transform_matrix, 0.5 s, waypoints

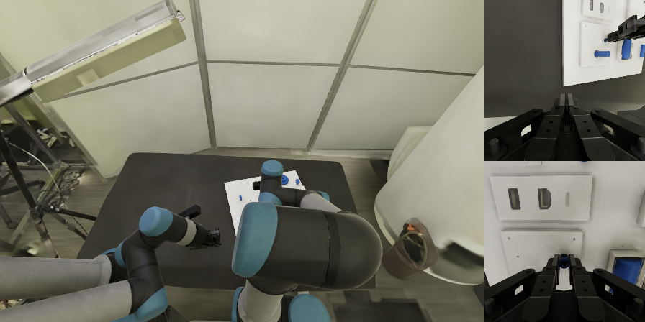R 380 -178 49, -17 0 -98, 21 -98 -4, 11. L 232 18 153, 12 -52 -85, 19 -83 53, 1. Camera -89 -55 959, 66 -2 -75, -1 -100 2
right matrix: 0.961 0.214 -0.174 0.380 0.218 -0.976 0.005 -0.178 -0.169 -0.043 -0.985 0.049; gripper: 0.011
left matrix: 0.974 0.188 0.122 0.232 0.224 -0.826 -0.517 0.018 0.003 0.531 -0.847 0.153; gripper: 0.001

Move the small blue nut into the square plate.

right matrix: 0.976 0.218 0.008 0.371 0.218 -0.976 0.005 -0.178 0.009 -0.003 -1.000 0.046; gripper: 0.000
left matrix: 0.974 0.189 0.122 0.232 0.225 -0.826 -0.517 0.018 0.002 0.532 -0.847 0.153; gripper: 0.000
